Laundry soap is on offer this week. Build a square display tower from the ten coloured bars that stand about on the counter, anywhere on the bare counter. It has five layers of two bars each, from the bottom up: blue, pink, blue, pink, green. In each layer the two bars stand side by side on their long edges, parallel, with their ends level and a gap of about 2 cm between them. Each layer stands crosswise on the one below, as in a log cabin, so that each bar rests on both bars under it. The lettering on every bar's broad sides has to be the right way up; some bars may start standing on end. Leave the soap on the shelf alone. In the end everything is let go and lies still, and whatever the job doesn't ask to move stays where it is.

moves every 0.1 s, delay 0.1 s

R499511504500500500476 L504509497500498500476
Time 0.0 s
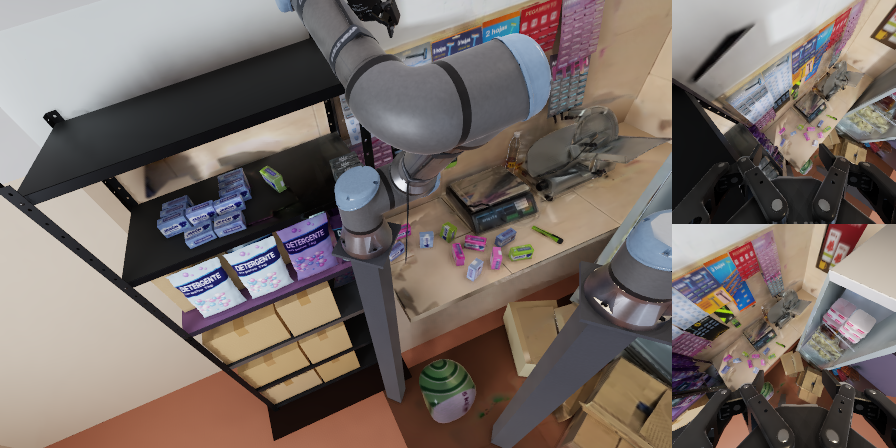C546 R681585424520586547591501459088 L515588503520588543591500458088

R497521508499501500476 L508518494500496500476
R495537514499502501476 L515535488500493500476
R494550519498503501490 L520548483499490500490
R491568526497504501487 L528567476499485500491
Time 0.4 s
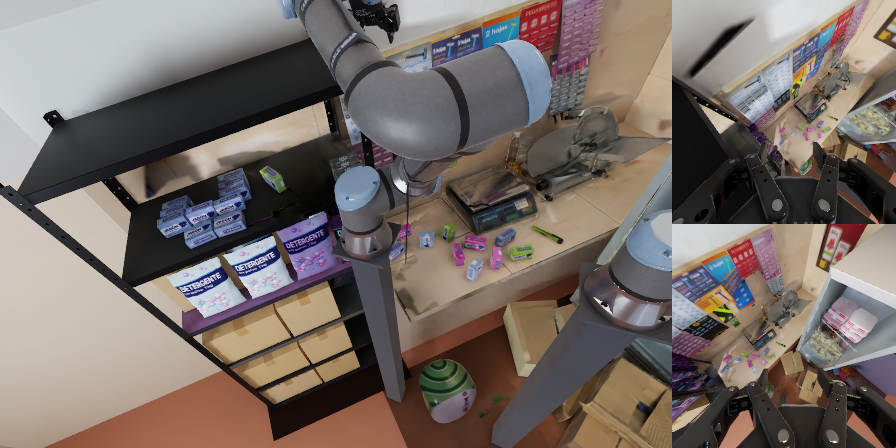C546 R681589426520586546591501458070 L517592501519588544592500461068

R489583531497504501500 L533582472498480501500
R488596535496505502500 L537594469497476501500
R487604537495506502500 L539601467497473500500
R486608538495506503500 L540604466496470500500
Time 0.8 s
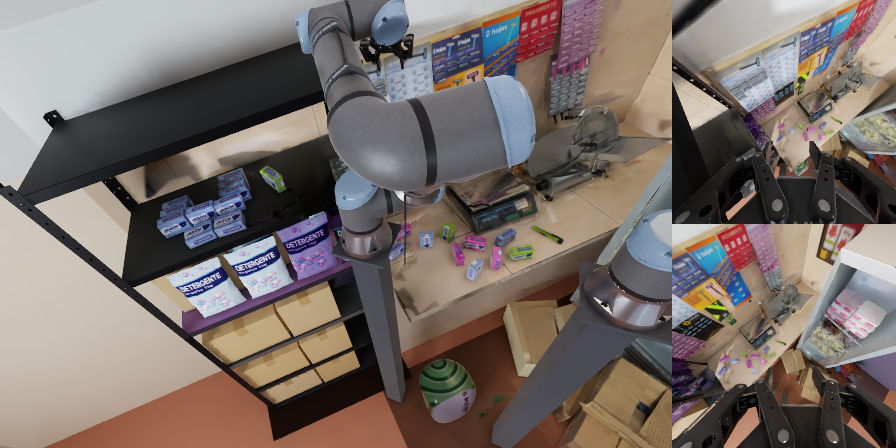C546 R679608433521588543589501455064 L524610495512589544597500475064

R486610538495507503500 L540605466496469500500
R486611538495507503500 L539607467495467499500
R486612538494508503500 L538607467495466499500
R486612538494508503500 L537608468494464498500
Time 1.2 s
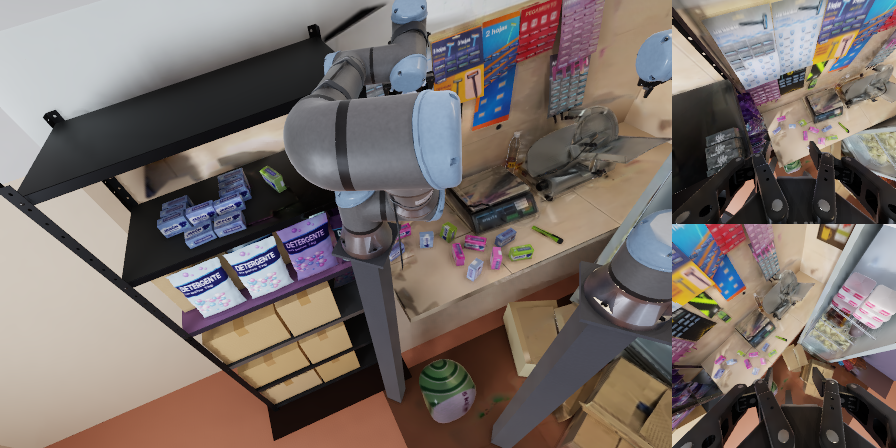C546 R675634443521590538587501450064 L534636488501591542600499501064

R486612537494508503500 L537608469493464498500
R486612537494509504500 L536609470491463497500
R486612537494509504500 L536609470490462496500
R486612537494509504500 L535609471489461495500
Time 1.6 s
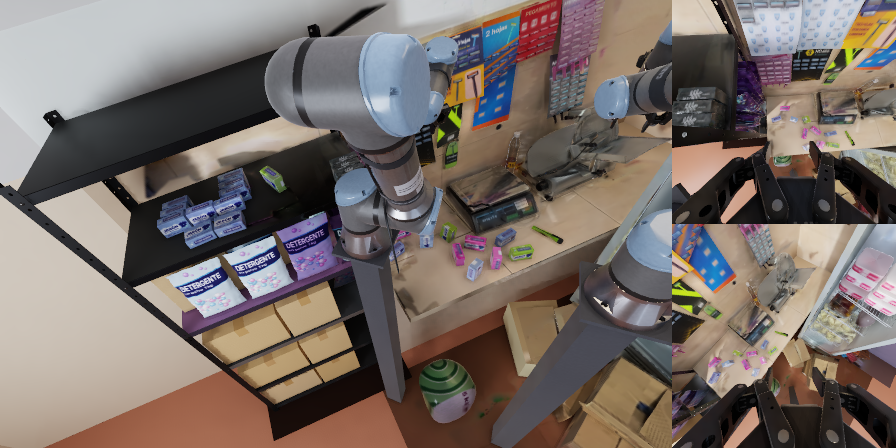C546 R672661453520592532583501444064 L543662481491593534595498531064

R486613537494509504500 L535610472488461493500
R486613537494509504500 L534610474488461492500
R486612538494509505500 L534610475487460490500
R486612538494509505500 L534610476487460488500
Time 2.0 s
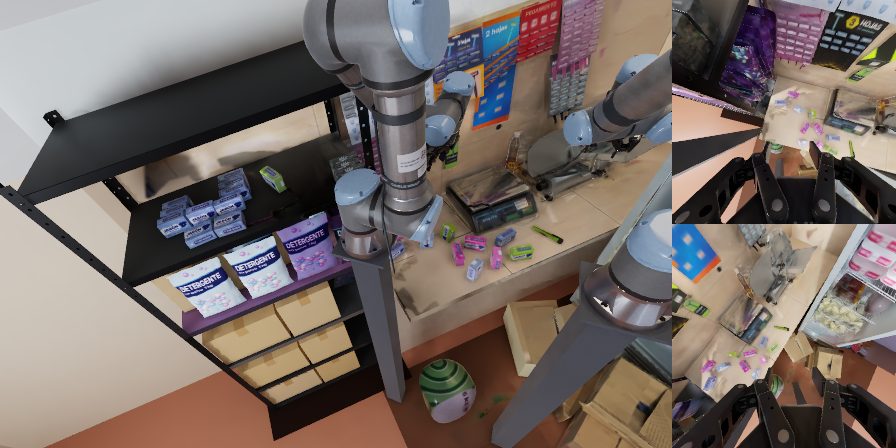C546 R669688462519595526578501438064 L552688475487597521580497560064

R486612538494509505500 L533610477487460486500
R486613539494509505500 L533610479487460483500
R486613539494510505500 L533610481488461481500
R485613539494510506500 L532610483489461479500
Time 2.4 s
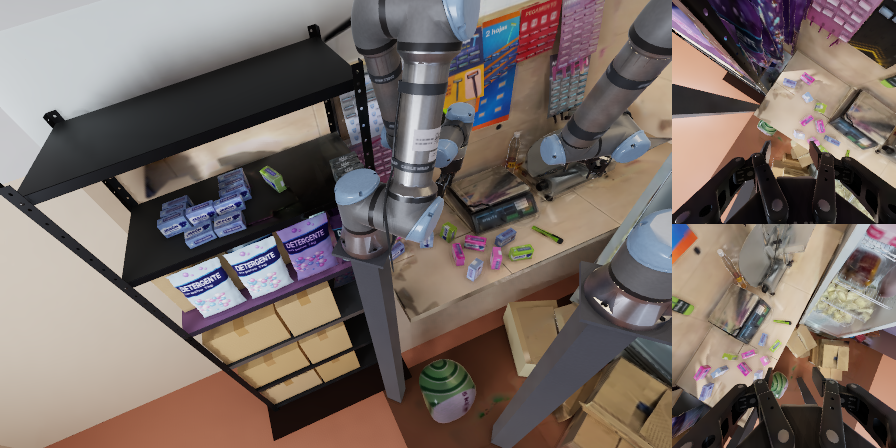C546 R666714471517597519573500432064 L560714469494600507555497583064

R485613539494510506500 L532609485490461477500
R485613539495509506500 L532609487492462476500
R485613539495509506500 L531609488493463474500
R486613539495509506500 L530610489495463473500
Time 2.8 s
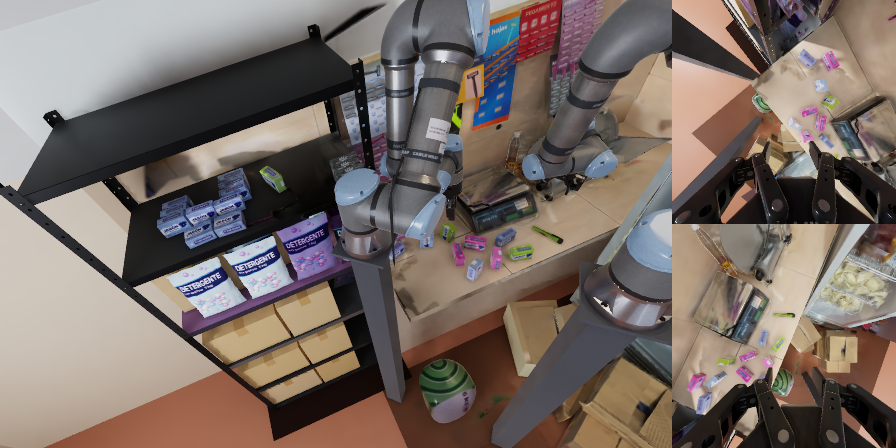C546 R662741481514598513568500426064 L568741466512599500525497597064

R486613539495509505500 L529610490497464472500
R486613540495509505500 L528611492499465472500
R486613539495509505500 L527611493501466472500
R486613540496508505500 L525612495503467473500
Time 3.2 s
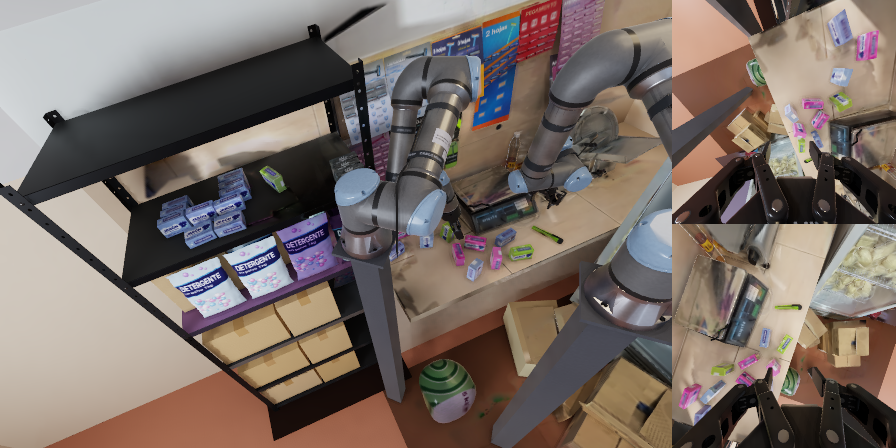C546 R659768491510599508562500421064 L576768465534594504494498600064

R486612540496508505500 L524612497504468473500
R486612541496508505500 L523613499506470475500
R485611541496507505500 L522613502507471476500
R485610543497507505500 L519607504508474479500
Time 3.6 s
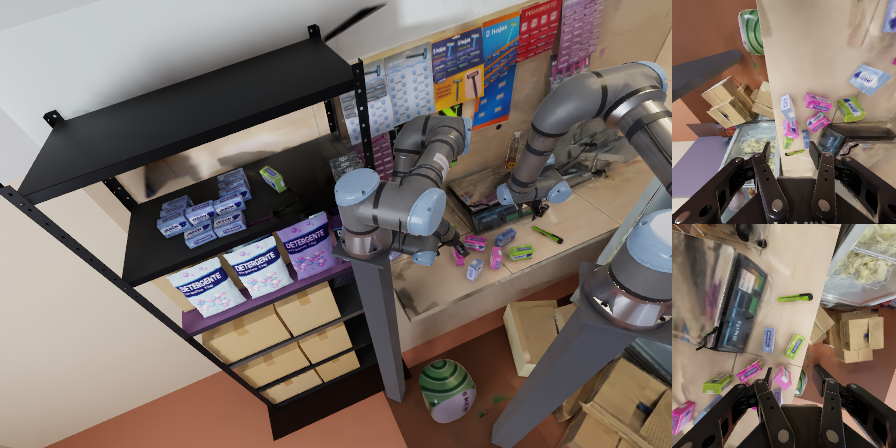C546 R655795501506600504556500417064 L582795466550584519467499594064

R485609544497507505500 L516600506508477482500
R485602543497506505500 L512580507507482486500
R485594542497505504500 L508562507505487490500
R487574535498504503500 L505540504503492493500
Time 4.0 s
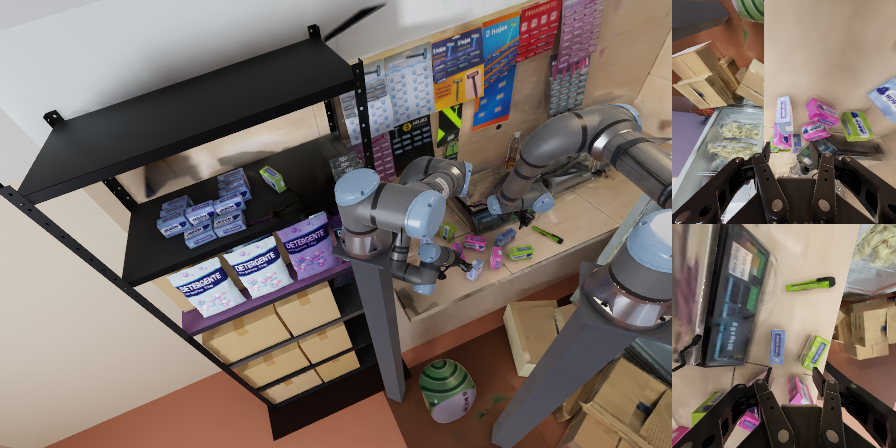C546 R651821512502600501552500414064 L586820467557574535449499586064

R490557528499503502500 L503524503502495496500
R493537518 L501513501501497498500
R495522511 L500506500
R497512506 L500503499
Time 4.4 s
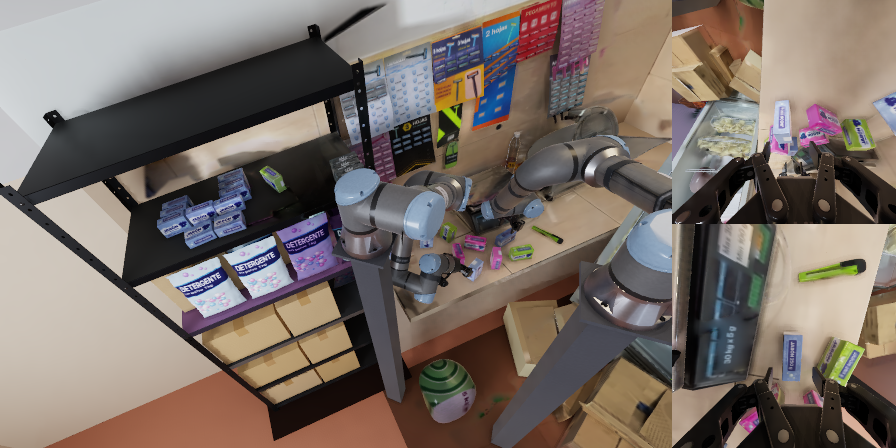C546 R649836519500600500549500413064 L587827468558571539444500583064

R498506502
R499503501
R499502500
hold
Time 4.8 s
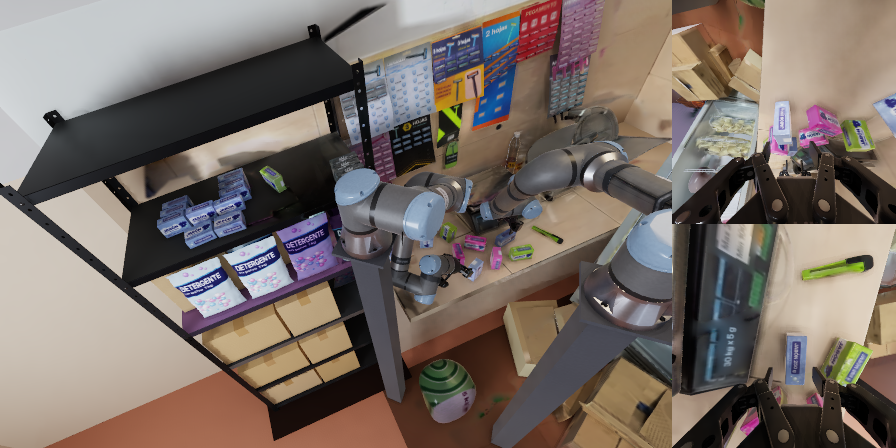C546 R648838520500600500549500413064 L587828468558571540443500583064

hold
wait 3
L506501499500498500500
L512501498500495500500
L521513503500492500500
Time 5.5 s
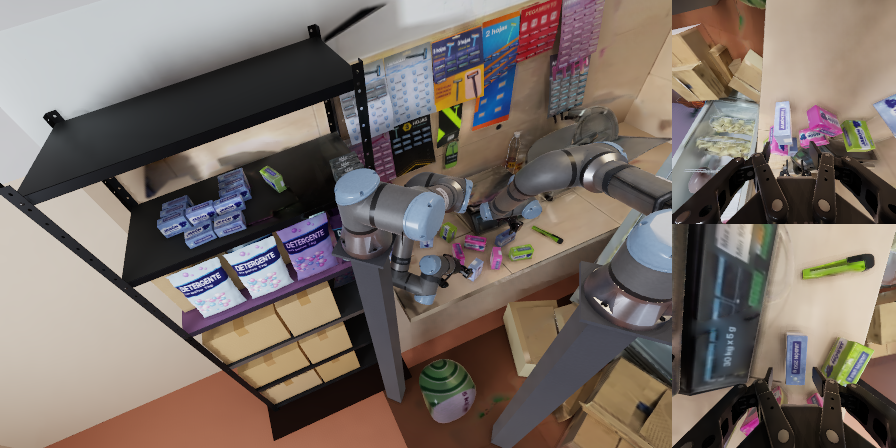C546 R648838520500600500549500413064 L587828468558571540443500583064

L529524509500490500500
L531533513500491500500
L529538515500494500500
L523535513500496500500
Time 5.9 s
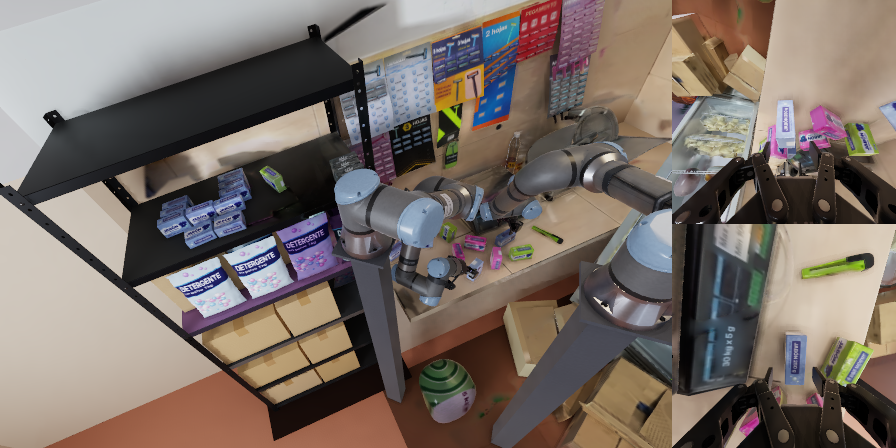C546 R648838520500600500549500413064 L592831469555571544438500579064

L518530512
L513522509
L509517507
L505511504
